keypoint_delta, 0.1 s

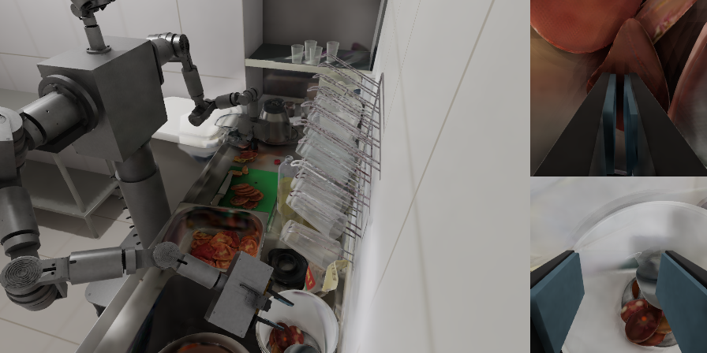R 36 675 358, 84 52 -17, -42 40 -81, 45. L -54 869 1323, -1 100 1, -85 -1 52, 4. Camera 888, 0 63 78, 100 0 0

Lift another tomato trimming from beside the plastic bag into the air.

R500502501501498504497502496 L505500501506500498498500502
